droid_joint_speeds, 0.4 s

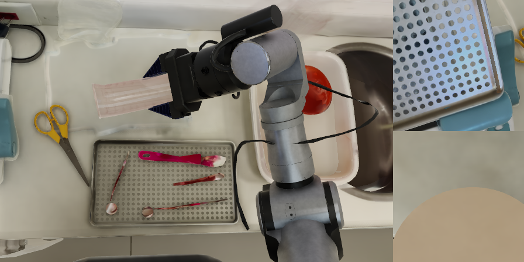R joints -51 -22 4 -81 -63 96 12, 453 -39 68, 9 59 -80, -94 -21 -26, 60. L joints 35 91 59 -136 93 67 64, 344 318 208, 54 -16 -82, -26 -97 2, 103. Camera 159 -22 837, 27 -14 -95, -3 -99 13

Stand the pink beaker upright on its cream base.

[-0.07, 0.00, 0.11, 0.26, -0.06, -0.02, 0.64, 0.53, 0.00, 0.00, 0.00, 0.00, 0.00, 0.00, 0.00, 0.00]
